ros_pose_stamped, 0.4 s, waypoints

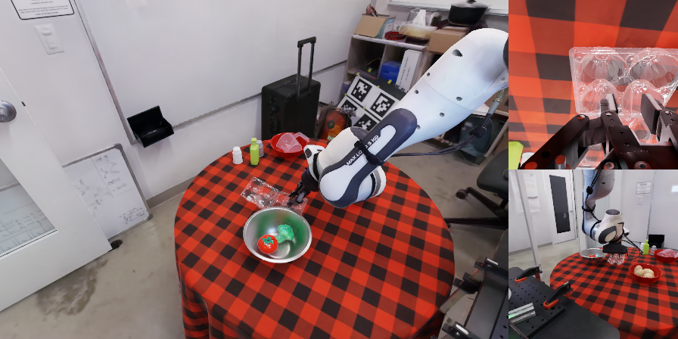R 699 -18 54, 47 18 -86, -36 93 0, 30. Camera 305 489 699, 58 -52 -63, -68 -73 -4
pose: {position: {x: 0.6992, y: -0.0179, z: 0.0538}, orientation: {x: -0.176, y: 0.949, z: 0.049, w: 0.255}}
gripper: {position: 0.0304}

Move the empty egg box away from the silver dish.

pose: {position: {x: 0.7028, y: -0.0175, z: 0.0495}, orientation: {x: -0.175, y: 0.950, z: 0.050, w: 0.254}}
gripper: {position: 0.0307}
